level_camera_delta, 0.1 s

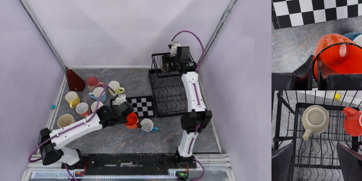R 217 694 617, -15 62 77, 98 -2 21, 82. L -72 804 313, 13 83 55, 99 -12 -5, 6. Camera 981, 0 85 53, 100 0 0

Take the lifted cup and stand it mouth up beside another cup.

R499491507505499502499 L486558492494498515494
